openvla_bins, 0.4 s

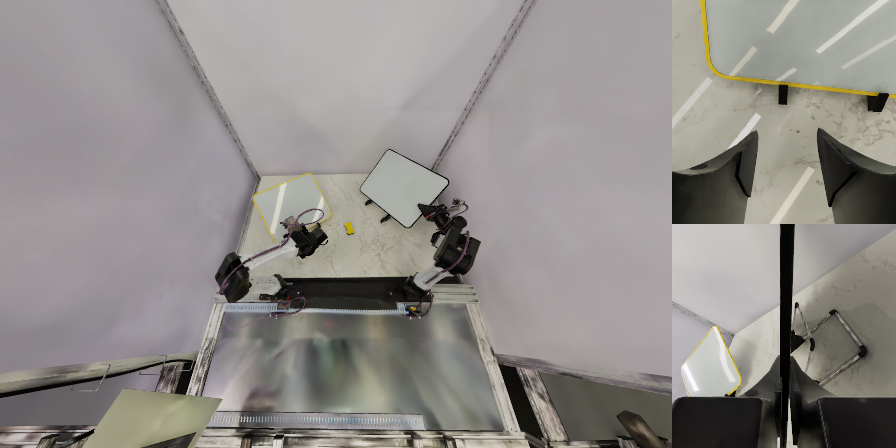R 426 -92 935, -32 -84 44, 63 16 76, 4. L -187 71 925, -47 -31 82, 79 -57 24, 55. Camera 949, -2 -50 -86

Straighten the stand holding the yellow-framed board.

128 128 128 128 128 128 0 128 128 128 128 128 128 162
